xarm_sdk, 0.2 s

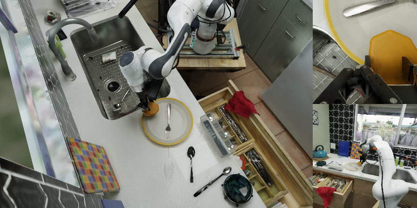R 591 -368 315, 14 26 -95, 95 -30 6, 51. Camera 1115 -334 1382, -45 0 -89, -1 100 0
arm.set_servo_cartesian([591.5, -367.6, 315.3, 176.3, -17.0, 73.4])
arm.set_gripper_position(491)

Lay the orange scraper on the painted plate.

arm.set_servo_cartesian([617.8, -349.4, 301.5, 176.6, -16.6, 82.1])
arm.set_gripper_position(108)
